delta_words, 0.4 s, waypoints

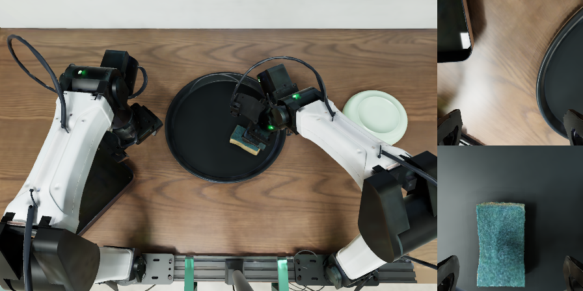R 88 701 293, -32 93 18, 46 -2 89, 75. L -188 609 218, 1 100 -2, 71 1 71, 76. Camera 787, 0 94 33, 100 0 0

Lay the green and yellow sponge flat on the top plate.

R left 4 down 42 near 8 tipnear 2 ccw 1 tipright 1 close 9 L right 0 tipaway 0 open 1
